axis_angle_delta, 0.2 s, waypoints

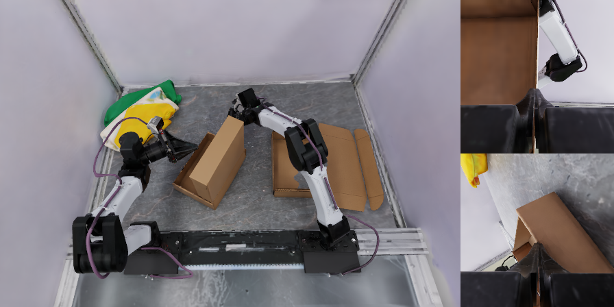R 422 73 72, 9 79 -60, -8 -60 -80, 0. L 266 144 250, 47 -88 -7, -1 -8 100, 0. Camera -163 -2 982, 48 3 -88, -1 -100 -4

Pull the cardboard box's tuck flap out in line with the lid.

right position: 0.0 -0.2 -0.5; rotation: -0.75 0.17 -0.64 1.4
left position: 0.6 -1.1 -0.1; rotation: -0.69 0.44 -0.57 0.4; gripper: 4.1
